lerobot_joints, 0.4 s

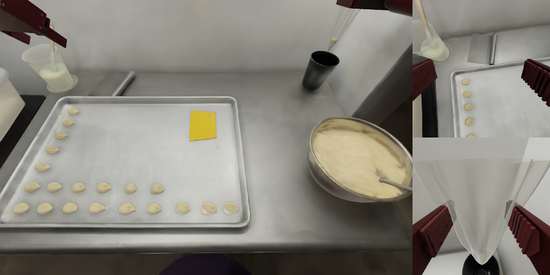R joints 46 49 -22 -90 39 52 80, 819 -416 323, 96 -12 -26, -12 -99 0, 52. L joints -54 34 16 -105 -91 73 -42, 664 413 272, 56 -8 -82, -14 -99 0, 92. Base. Head 0 54. Camera 182 1 534, 58 0 -82, 1 -100 0
{"right_j1.pos": 45.5, "right_j2.pos": 48.6, "right_j3.pos": -21.7, "right_j4.pos": -90.2, "right_j5.pos": 38.7, "right_j6.pos": 52.3, "right_j7.pos": 80.2, "right_grip.pos": 57, "left_j1.pos": -54.0, "left_j2.pos": 33.7, "left_j3.pos": 15.8, "left_j4.pos": -105.1, "left_j5.pos": -90.8, "left_j6.pos": 73.2, "left_j7.pos": -41.6, "left_grip.pos": 100, "forward.pos": 0.0, "left.pos": 0.0, "turn_left.pos": 0.0, "pan.pos": 0.0, "tilt.pos": 54.4}

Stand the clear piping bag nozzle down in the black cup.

{"right_j1.pos": 42.0, "right_j2.pos": 48.2, "right_j3.pos": -22.4, "right_j4.pos": -92.6, "right_j5.pos": 32.5, "right_j6.pos": 52.9, "right_j7.pos": 86.1, "right_grip.pos": 56, "left_j1.pos": -54.0, "left_j2.pos": 33.7, "left_j3.pos": 15.7, "left_j4.pos": -105.1, "left_j5.pos": -90.8, "left_j6.pos": 73.2, "left_j7.pos": -41.6, "left_grip.pos": 100, "forward.pos": 0.0, "left.pos": 0.0, "turn_left.pos": 0.0, "pan.pos": 0.0, "tilt.pos": 54.2}
